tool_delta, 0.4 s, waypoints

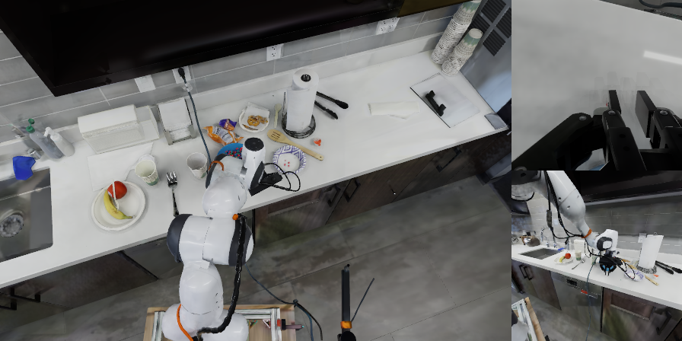R -15 1328 620, -3 100 -2, -86 -3 -50, 21. Camera 1360, 0 88 47, 100 0 0

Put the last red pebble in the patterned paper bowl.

R494491513504499496501
